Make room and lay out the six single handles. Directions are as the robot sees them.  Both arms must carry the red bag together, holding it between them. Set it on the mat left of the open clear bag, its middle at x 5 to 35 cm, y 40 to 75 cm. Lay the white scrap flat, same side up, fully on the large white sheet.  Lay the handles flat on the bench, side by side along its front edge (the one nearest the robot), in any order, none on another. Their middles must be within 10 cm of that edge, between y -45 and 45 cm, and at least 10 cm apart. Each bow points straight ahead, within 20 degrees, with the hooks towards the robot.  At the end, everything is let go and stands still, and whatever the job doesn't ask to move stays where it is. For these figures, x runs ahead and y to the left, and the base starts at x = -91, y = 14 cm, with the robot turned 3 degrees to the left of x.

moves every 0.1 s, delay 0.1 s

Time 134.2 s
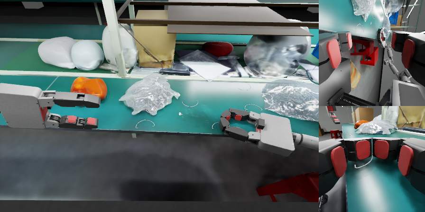C546 R570643364410510543543502590001e655604258 L435615350593532517532405499106e335594265 E500546

hold
hold
R500500500500500500540
R500500500500499500540
R500500500500499500540
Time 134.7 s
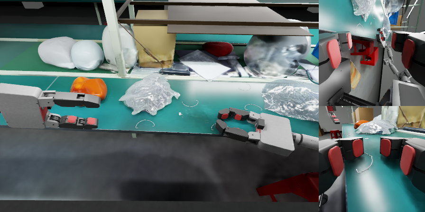C546 R570642365410510543543502590049e655604258 L435615350593532517532405499106e335594265 E500546

R500499500501500500540
R500500500500500500540
R500501500500500500528
R500500500500500500516
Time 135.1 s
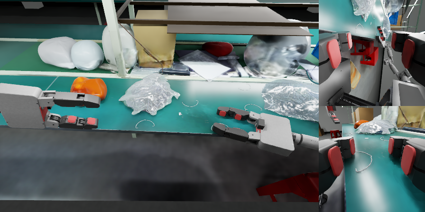C546 R571643365410510543543501590102e655604259 L435615350593532517532405499106e335594265 E500546

R500499500500500500507
hold
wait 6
R500494500
R501489500
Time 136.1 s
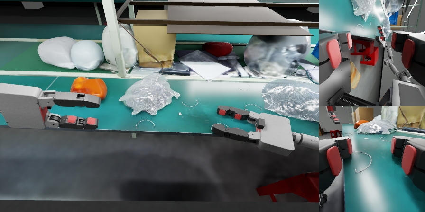C546 R570642365410510543543501590106e656603257 L435615350593532517532405499106e335594265 E500546

R519480499500503500500
R537473499500506500500
R555482505500510500500
R563495510499514499500
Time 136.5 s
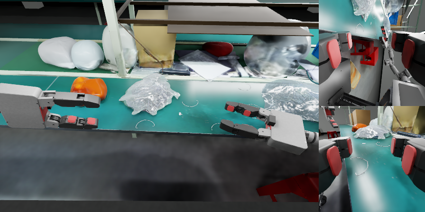C546 R583633365413508549549501587106e661600250 L435615350593532517532405499106e335594265 E500546

R565502512500515499500
R567507513500515500500e503503477
R559511514501515501500e496512485
R553519515501514502500
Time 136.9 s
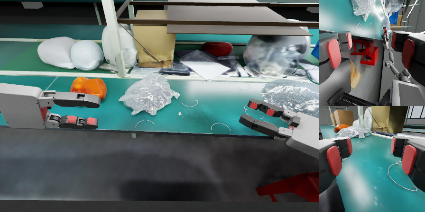C546 R610634371427508567568501574106e664599242 L435615350593532517532405499106e335594265 E500546

R528518512502508502500
R504513509502502503500
R496505505
R498500502
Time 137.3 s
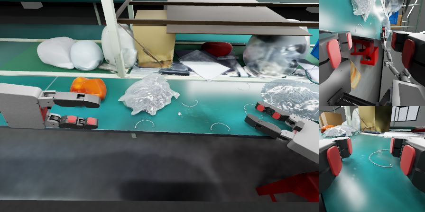C546 R617642374431505573573502569106e661604244 L434615350593532517532405499106e335594265 E500546

hold
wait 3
R499501500500500500460
R499503500500500500460
R498504499500500500496
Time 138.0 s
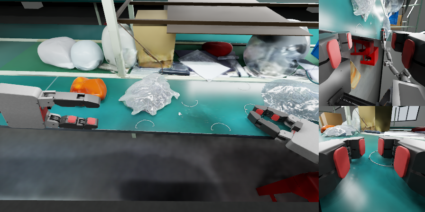C546 R617642374431505573573502569072e660604245 L435615350593532517532405499106e335594265 E500546

R497505499500500500476
R499504500500500500508
R500504501500500500509
R500503500
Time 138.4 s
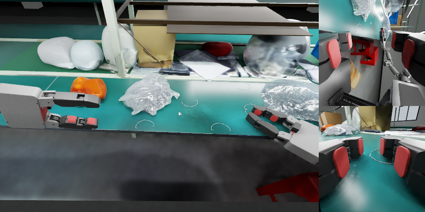C546 R616644374431505573573502569019e659605246 L435615350593532517532405499106e335594265 E500546

R499502500501500500520
R500503500
R500504500500500500508
R500502500500500500506
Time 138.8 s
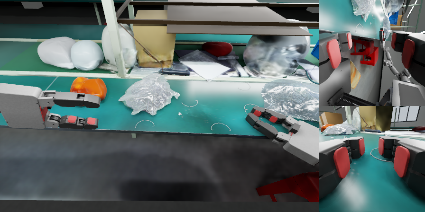C546 R617644375432504573573501568052e659605247 L435615350593532517532405499106e335594265 E500546

R500500500
R500500500500500500523
hold
R500501500500500500509
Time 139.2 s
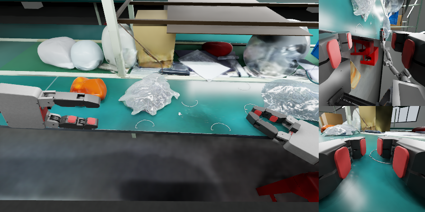C546 R616644375431504573573501569049e659605247 L435615350593532517532405499106e335594265 E500546

R500500500500500500507
hold
R500500500500500500516
hold
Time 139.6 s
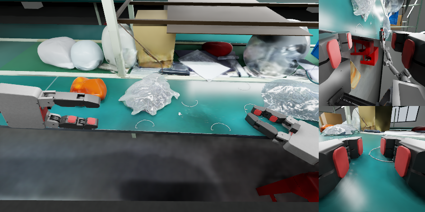C546 R616644375431504573573502569034e658605247 L435615350593532517532405499106e335594265 E500546

R500499500500500500514
hold
hold
R500500500500500500518
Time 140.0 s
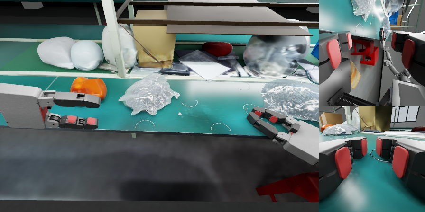C546 R616644375431504573573502569055e658605247 L435615350593532517532405499106e335594265 E500546

hold
R500499500500500500513
hold
hold
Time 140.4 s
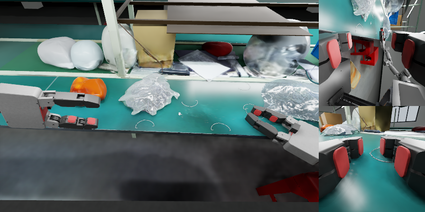C546 R616644375431504573573502569027e658605247 L435615350593532517532405499106e335594265 E500546

R500500500500500500522
hold
R500500500500500500511
hold
